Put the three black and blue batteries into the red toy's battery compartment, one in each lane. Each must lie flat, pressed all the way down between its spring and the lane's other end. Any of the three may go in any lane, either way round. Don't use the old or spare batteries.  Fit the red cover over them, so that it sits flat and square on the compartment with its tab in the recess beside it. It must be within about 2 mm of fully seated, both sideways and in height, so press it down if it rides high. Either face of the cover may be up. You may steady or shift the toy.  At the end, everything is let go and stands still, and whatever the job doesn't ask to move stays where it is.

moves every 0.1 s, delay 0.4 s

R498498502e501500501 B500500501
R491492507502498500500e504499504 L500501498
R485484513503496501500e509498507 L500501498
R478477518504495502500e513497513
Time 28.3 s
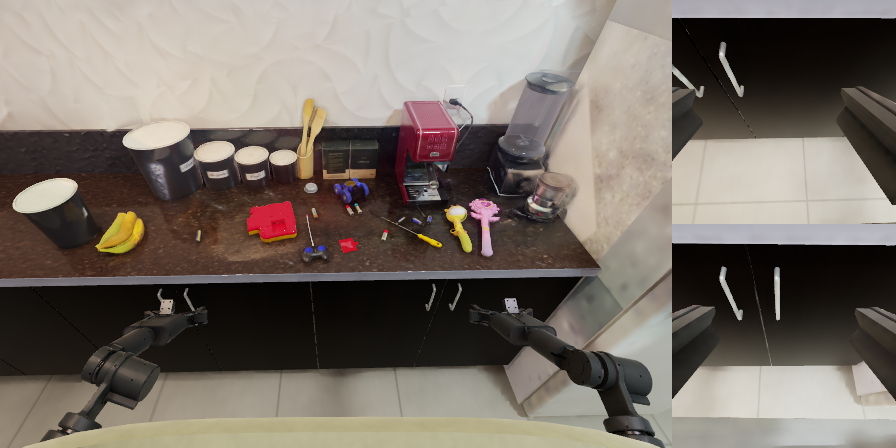C543 R606694373501566576600498500079e608639237 L398696373497568574600501502080e395639239 E500543

R472471521505495502500e518495516
R468467521506493501500e522493519
R466464521507492500500e525491522
R464464518506492501500e528487525
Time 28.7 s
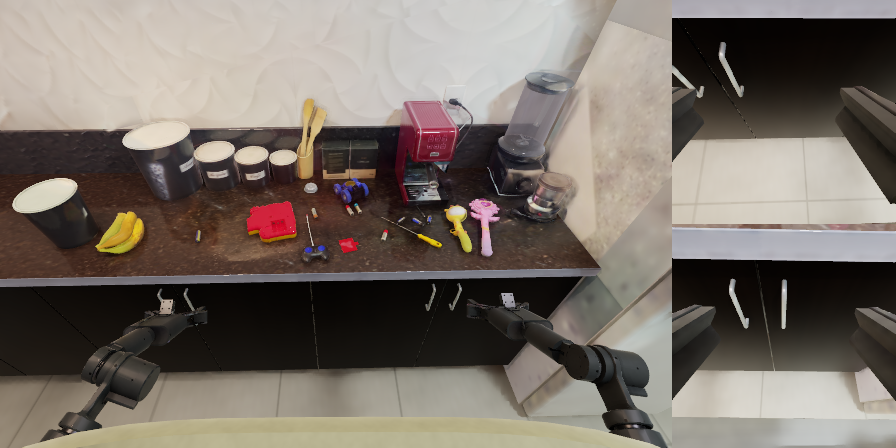C543 R603689377498563577600500502079e611638240 L398696373497568573600501502079e395639239 E500543

R464464514505491501500e532484527
R467467508504491500500e534479527
R472472503504491499500e537475527
R479479497502492499500e538470525
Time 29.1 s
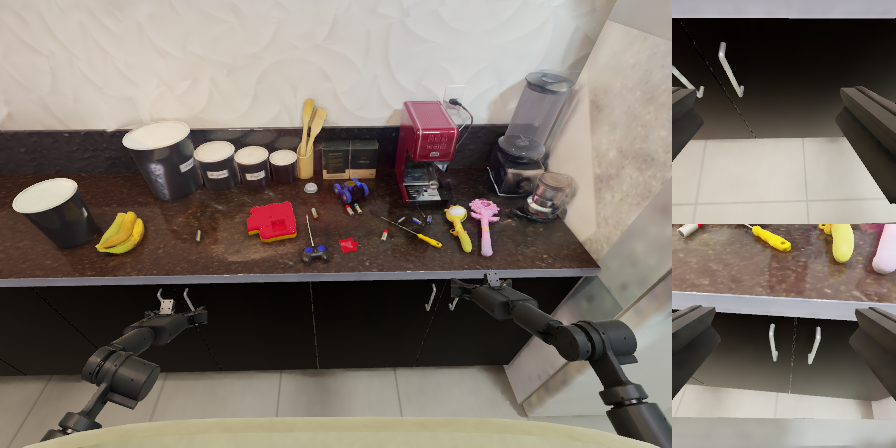C543 R589675386489556582599502511079e621635248 L398696373497568573600501502079e395639239 E500543

R486486491500493498500e539466523
R499491488499495497500e539461521
R511497485498497497500e539457516
R523502482497499497500e538454511
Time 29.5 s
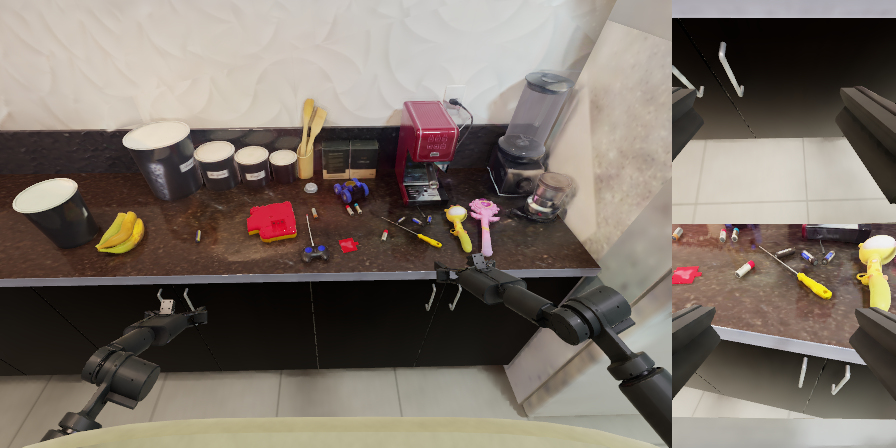C543 R576662389479551583597503523079e636625260 L398696373497568573600501502079e395639239 E500543

R536505479495501496500e537451506
R547507477494504496500e534449500
R557508474494507497500e531449494
R566510470493509497500e529449487
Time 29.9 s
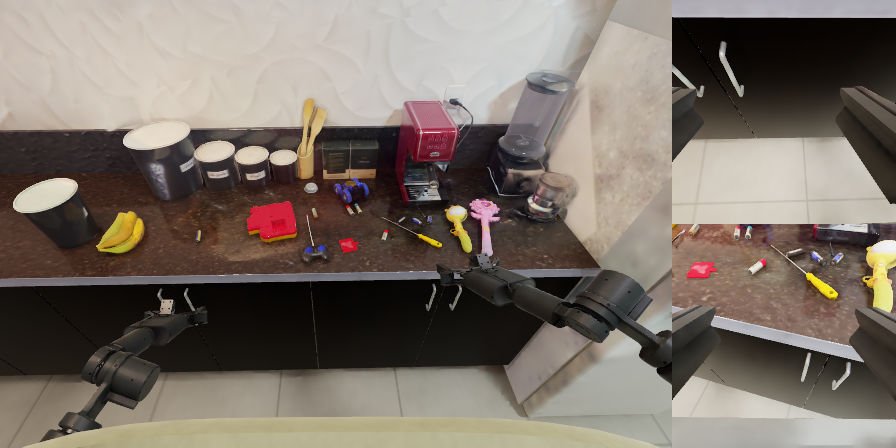C543 R577660383476554581596501528079e652608268 L398696373497568573600501502079e395639239 E500543

R571507468493512498500e525451483
R573507463493514499500e522454478
R572503461494515500500e518458473
R568502459495516501500e514463471
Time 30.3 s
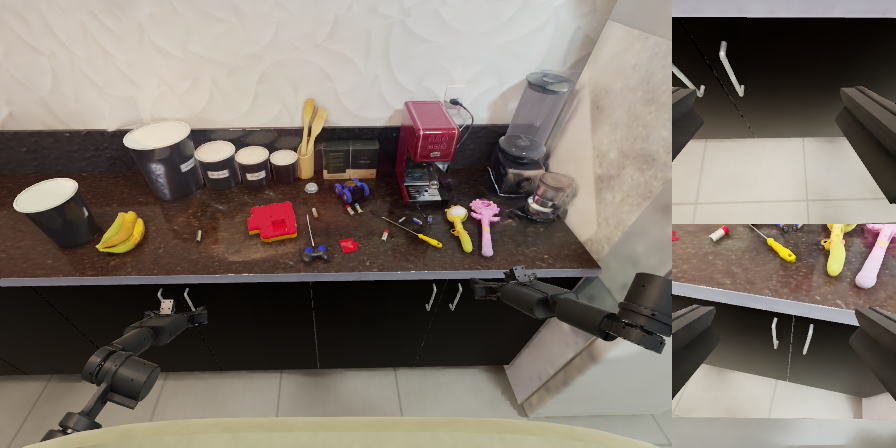C543 R599663373485562577598500519079e667587267 L398696373497568573600501502079e395639239 E500543

R564502457496517501500e511467470
R556502456496516502500e508472470
R549501456496515503500e506476469
R542501458497515504500e504480471
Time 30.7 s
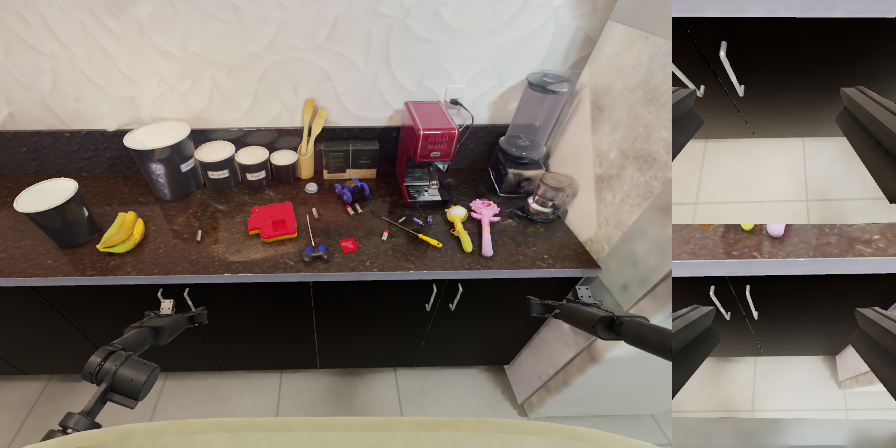C543 R626665360499568573600501500079e675569259 L398696373497568573600501502079e395639239 E500543

R533502462498514504500e502485475
R526503467498512503500e501489479
R519503472498509503500e500491483
R513503479499506502500e500493487
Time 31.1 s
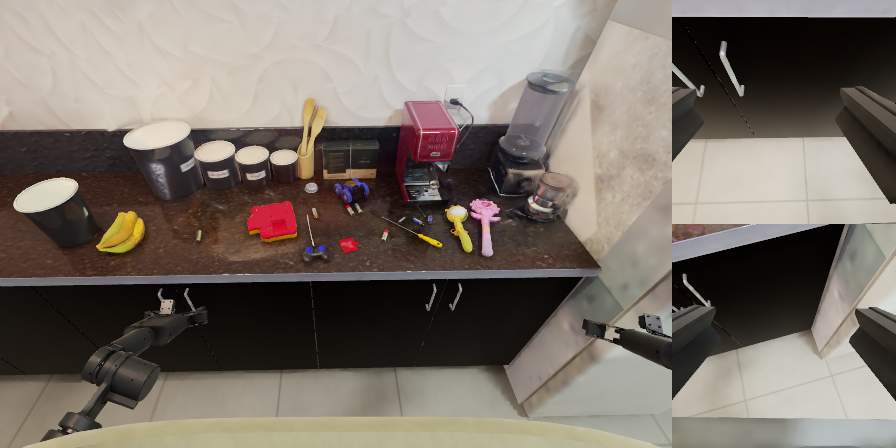C543 R654665339516573567596505471079e679556245 L398696373497568573600501502079e395639239 E500543

R506502487499503501500e500497494
R501501495e500499498
R499501498
R499501499
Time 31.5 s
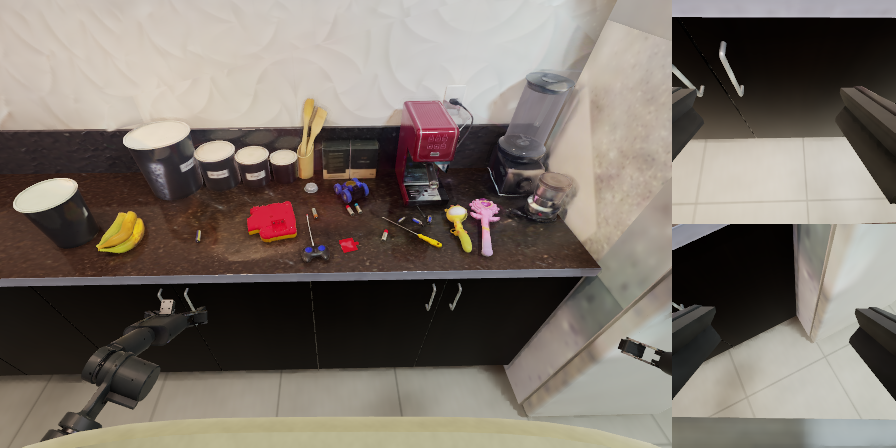C543 R665666326523575562589510455079e680551236 L398696373498568573600501502079e395639239 E500543

R499502499
R498502498
R498501498
hold
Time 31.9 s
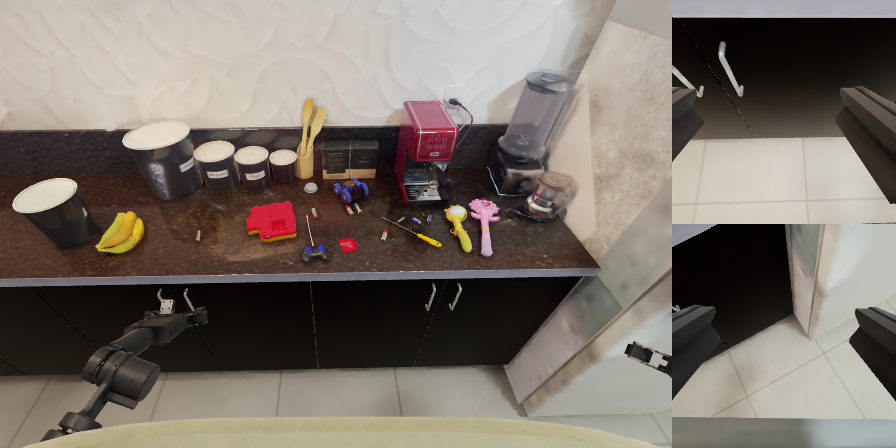C543 R665666324524575561588510453079e680551234 L398696373497568573600501502079e395639239 E500543

L509500503500502499500e502500504
L536499510499507497500e505500514
L570496517498515495500e510499527
L600488521497522494500e514497539
L623477519498528494500e517493548
L636467510499533495500e520488552
L639456498501536495500e522483554
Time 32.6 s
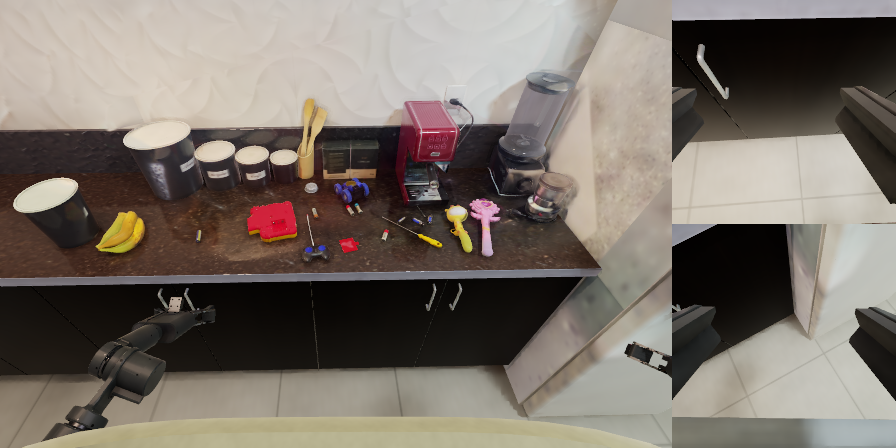C543 R665666324523576561588510454079e680551234 L408696376505569572600499494079e396639243 E500543

L632450485503538497500e522478553
L619449472505538499500e521475550
L598454465505535500500e520474542
L575461465505530502500e518475536
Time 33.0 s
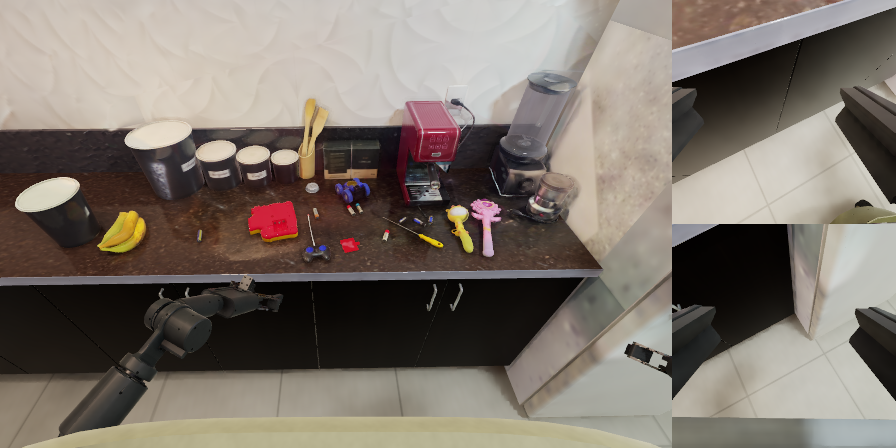C543 R665666324523576561588510454079e680551234 L462686381541569560587492451079e404635263 E500543

L552472469504522502500e513480525
L528484481503513501500e506489514
L510493494501505500500e502496505
L501499499
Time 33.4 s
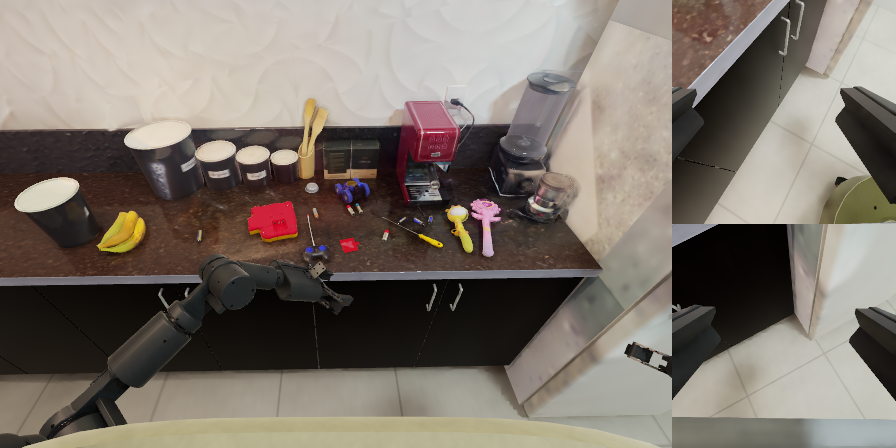C543 R665666324523576561588510454079e680551234 L509667369567566534548496412079e412626282 E500543

hold
hold
hold
B504503501
